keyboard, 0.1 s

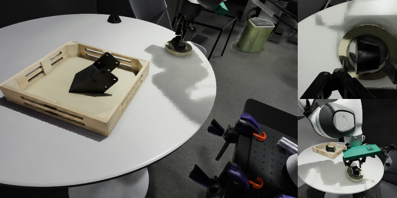R 153 312 701, -6 97 25, 17 26 -95, 63. Camera 366, 6 68 73, 100 -9 0

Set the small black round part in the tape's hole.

> d1 r16 s4
